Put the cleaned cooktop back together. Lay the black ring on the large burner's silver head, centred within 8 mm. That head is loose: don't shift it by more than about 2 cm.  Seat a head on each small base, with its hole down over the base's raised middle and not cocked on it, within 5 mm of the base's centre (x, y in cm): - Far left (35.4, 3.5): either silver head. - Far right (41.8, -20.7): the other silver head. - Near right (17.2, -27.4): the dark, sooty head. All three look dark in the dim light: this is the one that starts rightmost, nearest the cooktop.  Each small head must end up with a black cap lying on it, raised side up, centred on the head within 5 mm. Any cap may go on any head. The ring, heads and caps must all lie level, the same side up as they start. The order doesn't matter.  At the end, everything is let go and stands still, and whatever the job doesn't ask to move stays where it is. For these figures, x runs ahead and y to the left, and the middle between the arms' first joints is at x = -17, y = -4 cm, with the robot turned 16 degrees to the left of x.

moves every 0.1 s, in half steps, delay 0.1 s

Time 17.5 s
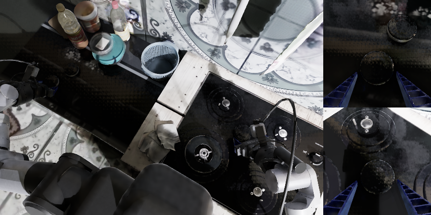C572 R582736299483576562596500526082e596688193 L368762365522577560594500466081e378687267

R502502499500502500466 L500502500500500500466
R502502499500502500466 L499502498500500500466
R500502500500500500478 L499502498500500500478
R500500500500500500487 L499502498500500500486
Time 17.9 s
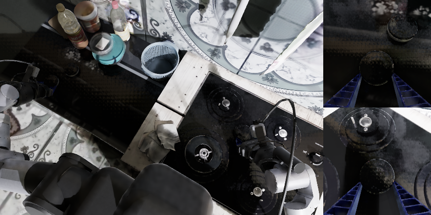C572 R583737299483576562597500526062e596688193 L368762365522577560594500466062e379687267

R500500500500500500487 L500502500500500500486
R500502500500500500487 L500502500500500500486
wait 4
R501484495 L505482497
R501466490 L510462497
R503440475 L539438495500508500490
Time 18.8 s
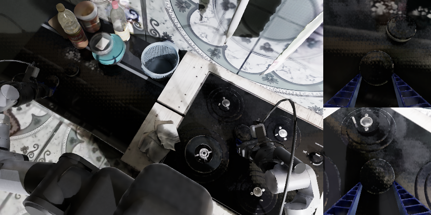C572 R582736298483577562597501526062e596687192 L368761365522577560594500466062e378686266

R504426460 L569428491503514501490
R509438434 L600432484503520501490
R510456412 L619440480501522502490
R510482393 L629448481501524502490
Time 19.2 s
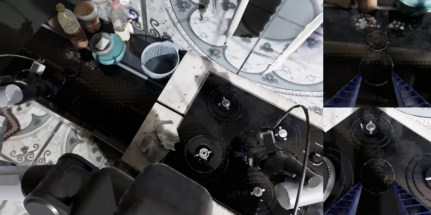C572 R583724288483576562597501526062e598679182 L384749362527577558591499458062e374680260

R509494387 L630454480501526502490
R508502397 L632460479501526502490
R508500413 L635462479503526501490
R506500440 L636466478500528500490
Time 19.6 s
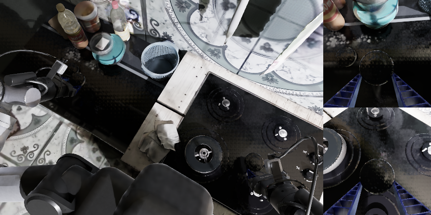C572 R585723267483576562596500526062e590675162 L409740358536577553583500444062e372675259

R504500460 L635470477500530500490
R501498483 L637468480502530499490e507498547
R499498494 L635472477500530500490
L636470478500530500490
